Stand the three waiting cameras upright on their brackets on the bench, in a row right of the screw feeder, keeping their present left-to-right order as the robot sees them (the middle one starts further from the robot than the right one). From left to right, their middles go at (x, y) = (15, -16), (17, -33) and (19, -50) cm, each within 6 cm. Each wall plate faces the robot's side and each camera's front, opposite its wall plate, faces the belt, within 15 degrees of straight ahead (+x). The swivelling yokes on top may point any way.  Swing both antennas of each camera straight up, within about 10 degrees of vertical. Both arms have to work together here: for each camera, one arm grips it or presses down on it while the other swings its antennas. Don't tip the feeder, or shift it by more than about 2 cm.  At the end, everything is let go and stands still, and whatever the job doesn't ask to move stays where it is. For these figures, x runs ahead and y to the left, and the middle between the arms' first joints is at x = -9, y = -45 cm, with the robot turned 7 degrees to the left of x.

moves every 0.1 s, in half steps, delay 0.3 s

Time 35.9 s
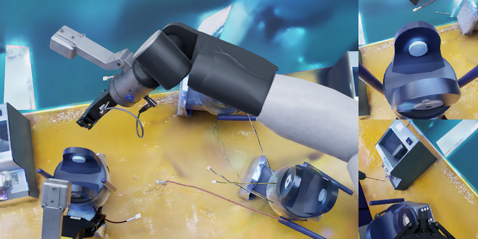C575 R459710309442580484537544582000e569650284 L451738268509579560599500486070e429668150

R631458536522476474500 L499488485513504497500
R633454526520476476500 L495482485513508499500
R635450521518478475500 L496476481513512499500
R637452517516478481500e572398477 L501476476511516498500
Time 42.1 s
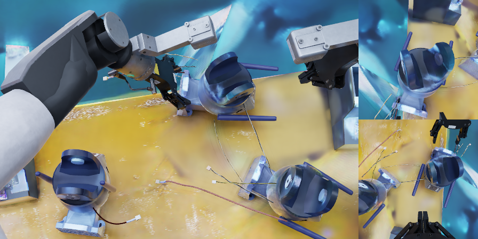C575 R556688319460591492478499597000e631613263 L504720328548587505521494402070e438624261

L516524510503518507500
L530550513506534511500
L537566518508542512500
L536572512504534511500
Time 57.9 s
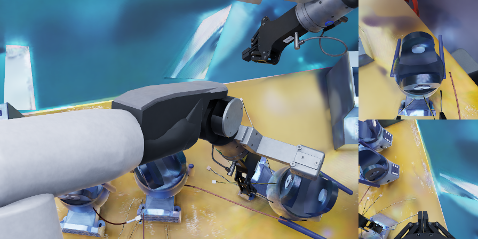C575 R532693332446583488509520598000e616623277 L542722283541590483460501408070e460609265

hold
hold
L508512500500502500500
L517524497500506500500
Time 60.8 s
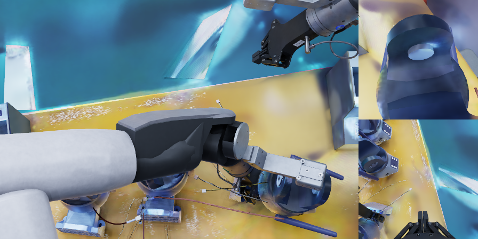C575 R538694331449585490508516598000e621622274 L543735281540591492480500402060e450634266

R554520485506500499500 L505488513501450496490
R553524483506504501500 L509488514501454496490
R551524482505504505500 L509488514499456496490
R549528480505506507500 L511488517499456496490
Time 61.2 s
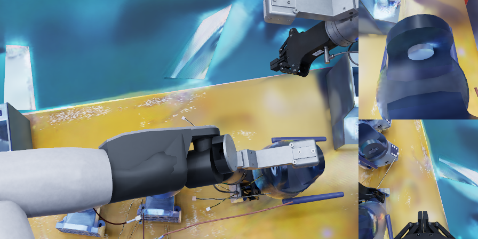C575 R548698328450586493507512599000e628624269 L541733284539591509521501402060e442642262

R547532481504508509500 L510490519500456498490e515532499
R540536478502508509500 L514490519500452498490e524528503
R537538479502508509500 L516488522501448496490
R527540477504506511500 L515490524501440496490
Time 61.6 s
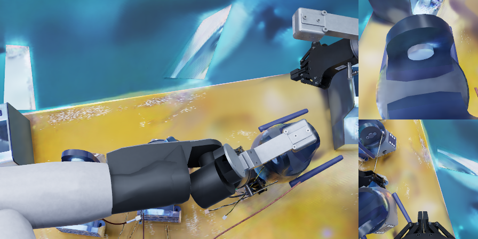C575 R558703325446584499510508599000e636627261 L541732288534592521552500415060e442652260

R521542478504506509500 L513492523500436498490
R511546476504506509500 L509496514500434498490
R503550476504504509500 L502498509501432496490e554508514
R495556474502504509500 L486506487501446496490e532490513
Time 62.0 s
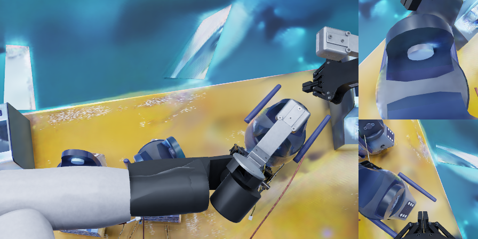C575 R564710321440580504515506599000e642631253 L541732293522591534583501445060e449658261

R487558473504504509500 L470510479504462501490
R479558473504502509500 L454518455500478500490
R477558473503500507500 L449522442500490500490e470482498
R472554476503498507500 L451520451500494500490e472472504
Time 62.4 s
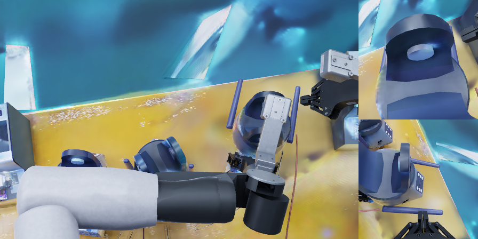C575 R563720318435576510518502598000e644634251 L538733291507591541598501483060e455660262

R468550477503498507500e491526512 L462514465
R471544482e491526512 L476512480502498500490
R473538484501498504500 L486512489e504474511
R478528489 L495512497e513466517
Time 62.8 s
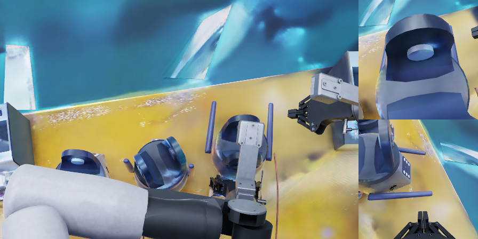C575 R558730314432572513518499598000e643637252 L529738281505591541599500488060e452658262

R484522490 L499506506
R485518493502500502500 L501504506
R483518492 L503502505
R489512494 L505500505e510484508
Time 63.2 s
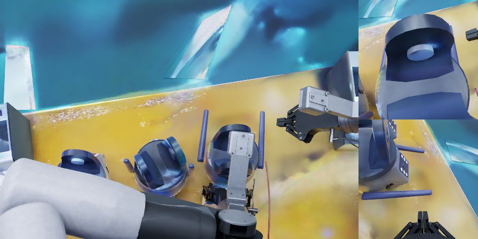C575 R554736312430571513517499598000e641640254 L527741279504591541599501489060e452655263

R495504497 L503498505e509484508
L501498504
L501498504
R497500497 L501498504
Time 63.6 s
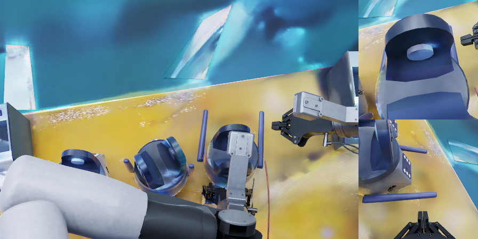C575 R553738311430570513518499598000e641641255 L527742279504591541599500489060e452654264

R497500497
R497500497
hold
hold
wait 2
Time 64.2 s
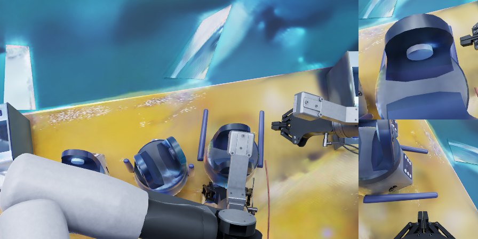C575 R553738311430570513517499598000e640642256 L527742279504591541599500489060e453653264

R484512507
R468524514500498498500
R459526518
R459520522498498498500
R478486516
R498452510
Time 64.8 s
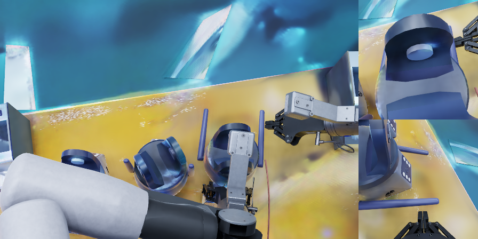C575 R547741313430570513516498599000e638643259 L527742279504591541599500489060e453653264

R507402497497500505500
R505370487494502507500
R491366455496502507500
R479376424496500507500e548482420
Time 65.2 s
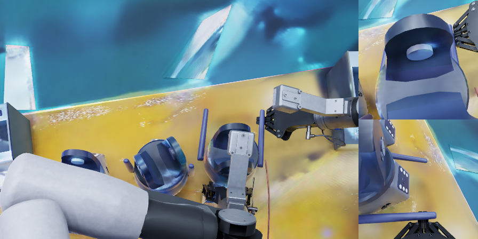C575 R545734313430571510515501599000e638641258 L527742279504591541599500489060e453653264

R477416417494498507500e535496432
R481448428497500505500
R490480443495500503500
R491486457
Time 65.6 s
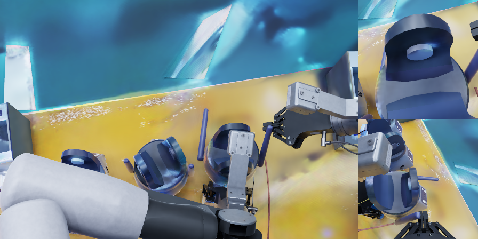C575 R542711301427568507514505599000e645636247 L527742279504591541599500489060e453653264

R506488499498502502500
R522486531496502501500
R515500573487506505500
R498516594478508510500
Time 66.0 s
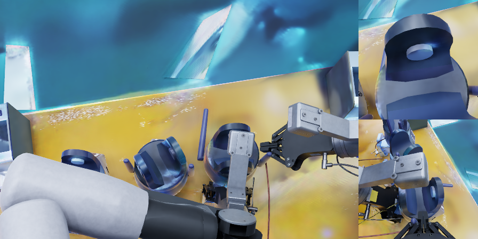C575 R540708292426567505514508599000e647636243 L527742279504591542599500489060e453653264

R475550587474502507500
R460574573473496502500
R444592549476490497500
R441600538481486494500e399562591
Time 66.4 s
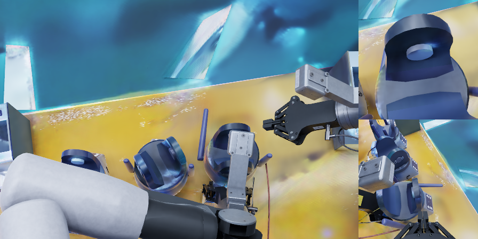C575 R541711308423563499517522596000e640639254 L527742279504591541599500489060e453653264

R433604525481484492500e389570579
R430606522484484490500
R429598507490486492500
R431590496493492494500
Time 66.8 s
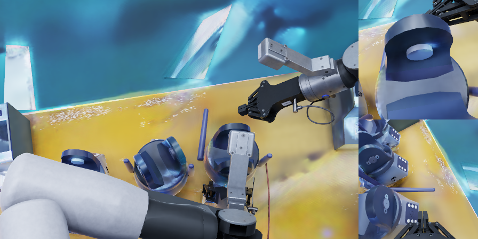C575 R530730317426565482509536593000e622648272 L527742279504591541599500489060e453653264

R448566485497496497500
R459544481
R484502497496502499500
R500472508492502498500
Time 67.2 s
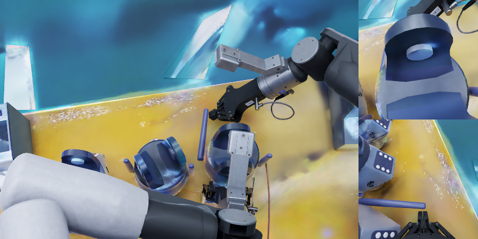C575 R516747317430566474504540591000e604657280 L527742279504591541599500489060e453653264

R506434518482506496500
R508410522475510495500
R500392510471512492500e515462507
R493384496470512489500e517460506
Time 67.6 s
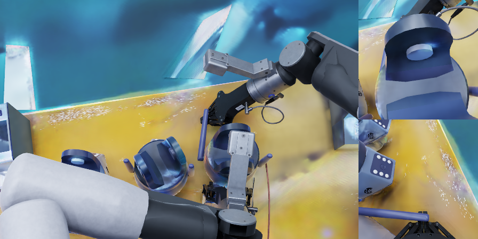C575 R515744316431566470507547588000e601657281 L527742279504591541599500489060e453653264

R478386469469510491500
R473394453470510489500
R468410430470508489500
R465420417471508490500 L503500497
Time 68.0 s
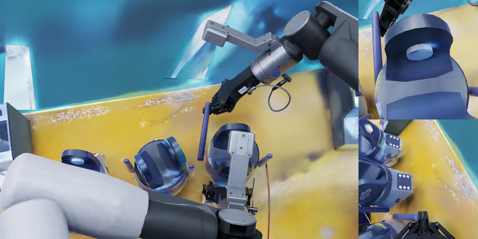C575 R514723314434564460519565574000e603651282 L527742280504591542599501489060e453653264

R479454426477504491500
R491476445483502492500
R498490463487504493500
R500492473491502496500e505474503
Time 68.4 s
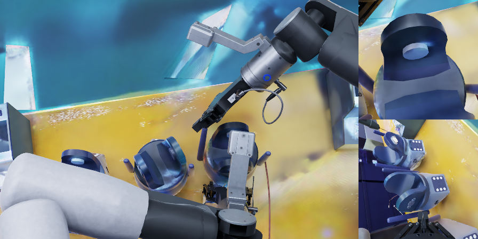C575 R508709299437560451528576558000e607647281 L527741279505591541599500489060e453653264

R503496488e501470504
R506500501
R500496502
hold
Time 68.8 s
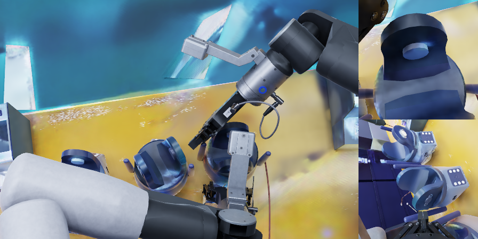C575 R508708293438559448532579552000e609646281 L527742279505591541599500489060e453653264

hold
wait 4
R506496511 L500500500500498500514
R510492522 L500500500500498500511
R521484547504502501500 L501492496498500500509
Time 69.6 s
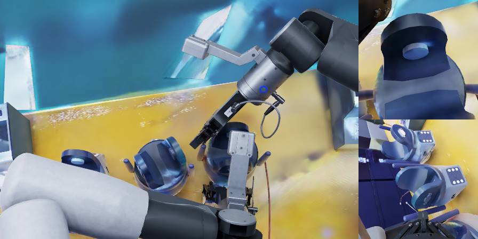C575 R508708293438559448532579552000e608644281 L527742279505591541599500489060e453653264

R527478563505504503500e488458508 L498486491494502501500
R533472575507506504500e488452510 L497468487491506502500e492464507
R539472578510504502500 L495456487493510503500e488454508
R528476561508504502500 L496446491498516502500
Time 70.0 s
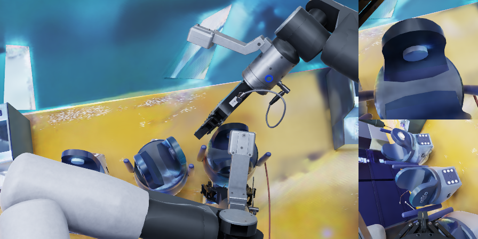C575 R511705301436558449531580552000e607641282 L528740278505592540599500488070e452651265

R519486543 L494446489498518502500
R508494518 L492448488498516502500
R503498507 L490452490500514502500
Re496484501 L493472494500508502500
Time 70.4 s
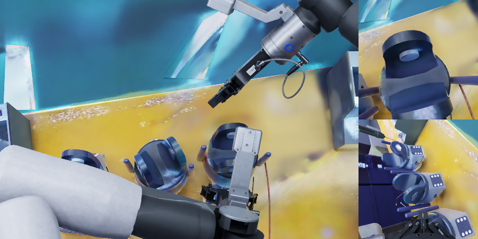C575 R517700313434559453531578555000e606635283 L527730275507593536598501478070e450644265

Re498484502 L496490499e498482502
hold
hold
L497504495
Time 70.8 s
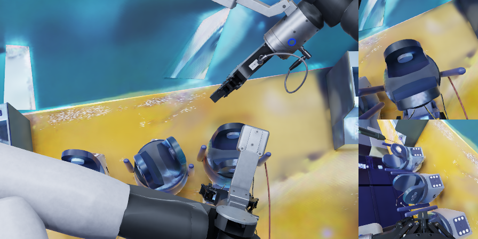C575 R517700314434559454531577555000e605634284 L526724274509593535596501472070e447639265

L497504495
L499502496
hold
hold
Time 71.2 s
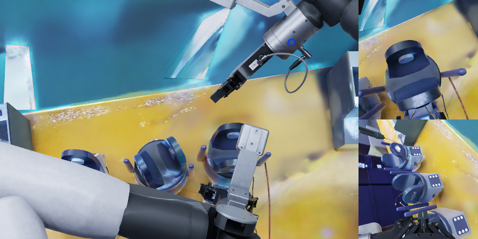C575 R517700314435560454531577555000e604633284 L526724274509593535596502472070e447638265

hold
hold
hold
hold
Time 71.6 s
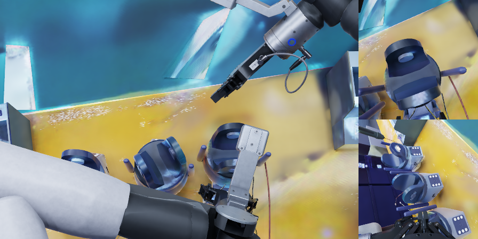C575 R517700314434560454531577555000e604633284 L526724274509593535596501472070e447638265

hold
hold
hold
hold
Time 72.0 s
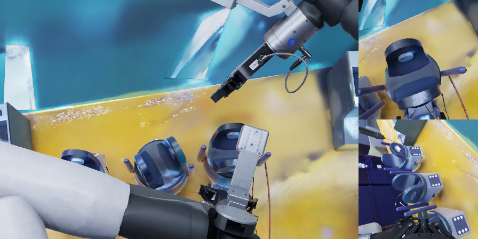C575 R517700314434560454531577555000e604633284 L526724274509593535596501472070e447638265

hold
hold
hold
hold
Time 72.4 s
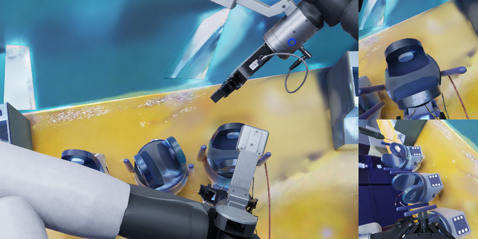C575 R517700314434560454531577555000e604633284 L526724274509593535596502472070e447638265

done
